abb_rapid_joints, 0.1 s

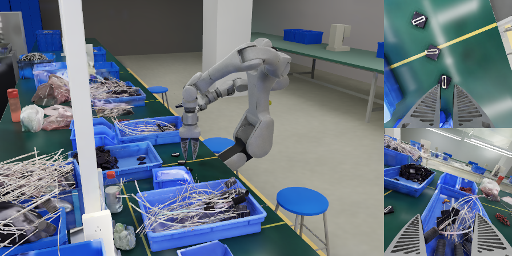R joints -155 7 5 -166 -21 -24 16, 359 -271 172, 92 -4 -39, 9 -95 30, 118. L joints -33 39 136 -113 -36 33 -50, 460 164 78, 0 0 -100, -93 36 0, 29. Camera 1009 1682 821, -33 -88 -34, -94 35 0
T_ROB_R: MoveAbsJ [-155.2,6.6,5.3,-166.3,-20.8,-24.2,15.8], vmax, fine, tool0;
T_ROB_R: g_MoveTo 118.4;
T_ROB_L: MoveAbsJ [-33.3,38.9,135.5,-112.7,-36.2,33.3,-49.9], vmax, fine, tool0;
T_ROB_L: g_MoveTo 29.3;

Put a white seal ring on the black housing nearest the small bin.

T_ROB_L: MoveAbsJ [-40.7,44.2,136.2,-119.8,-35.9,35.1,-54.1], vmax, fine, tool0;
T_ROB_L: g_MoveTo 52.2;
